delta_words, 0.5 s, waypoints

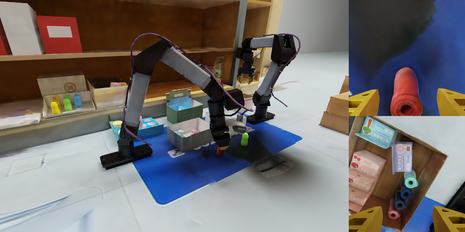R 467 262 1184, 8 99 10, 84 -1 -54, 42. L 193 393 634, 23 97 -1, -3 -1 -100, 50. Camera 449, 0 39 92, 100 0 0

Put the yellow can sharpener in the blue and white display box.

R tipaway 0 open 1 L right 1 up 51 away 20 ccw 10 open 2
